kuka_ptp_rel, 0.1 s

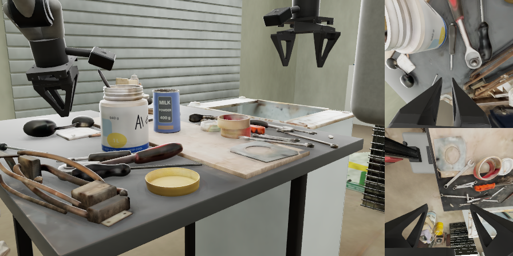R joints -54 73 -76 -142 -7 58 -57, 298 -176 202, -1 0 -100, 100 2 -1, 89. L joints -59 53 -80 -70 -13 -19 -36, 463 300 117, 19 -20 -96, -86 44 -26, 20. Camera -194 450 221, 81 -55 -22, -56 -83 0

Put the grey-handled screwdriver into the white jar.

R: GRIP(88.4)
L: PTP_REL {A1 1.28, A2 -0.81, A3 1.52, A4 2.29, A5 -0.24, A6 -1.80, A7 0.02}
L: GRIP(21.6)
